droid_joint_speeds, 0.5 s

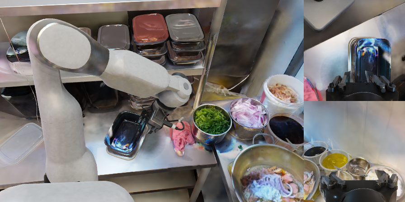R joints -87 -36 52 95 120 -25 1, 662 -319 302, 79 21 -58, 28 -96 2, 88. L joints 74 61 -23 -115 -33 -27 66, 270 409 148, -27 25 -93, -67 64 37, 36. Camera 106 -73 922, 25 60 -76, 92 -39 0

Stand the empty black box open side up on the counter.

[0.00, 0.00, 0.00, 0.00, 0.00, 0.00, 0.00, 0.00, 0.09, -0.08, 0.05, -0.02, 0.16, 0.07, -0.12, 0.59]
